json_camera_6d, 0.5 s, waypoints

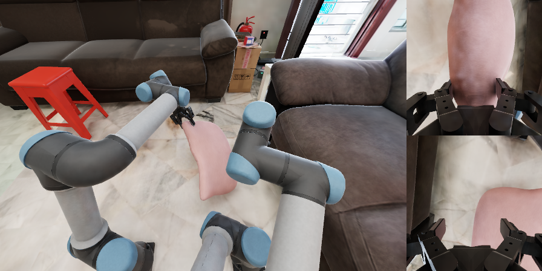R 185 94 614, 17 51 84, -92 39 -5, 79. L -83 -56 841, 48 81 35, 81 -25 -53, 57. Camera 914, -1 -68 -74
{"right": {"position": [0.185, 0.094, 0.614], "rotation": [0.358, 0.767, -0.532, -0.918, 0.393, -0.051], "gripper": 0.079}, "left": {"position": [-0.083, -0.056, 0.841], "rotation": [0.340, -0.538, 0.771, 0.810, -0.249, -0.531], "gripper": 0.057}}

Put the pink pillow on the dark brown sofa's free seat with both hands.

{"right": {"position": [0.114, 0.130, 0.632], "rotation": [0.166, 0.853, -0.495, -0.975, 0.217, 0.046], "gripper": 0.085}, "left": {"position": [0.006, -0.114, 0.846], "rotation": [0.119, -0.545, 0.830, 0.962, -0.143, -0.232], "gripper": 0.020}}
